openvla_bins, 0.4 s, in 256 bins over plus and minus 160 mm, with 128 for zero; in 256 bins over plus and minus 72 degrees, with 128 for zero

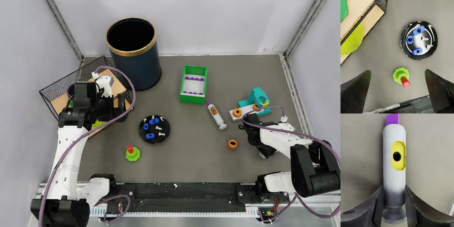R 433 157 972, 73 21 65, 39 65 -65, 32. L -210 -3 856, 26 -20 94, 97 6 -25, 87. Camera 965, -3 -48 -87

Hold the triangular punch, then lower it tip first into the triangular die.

128 129 127 137 125 129 137 128 128 128 128 128 128 255
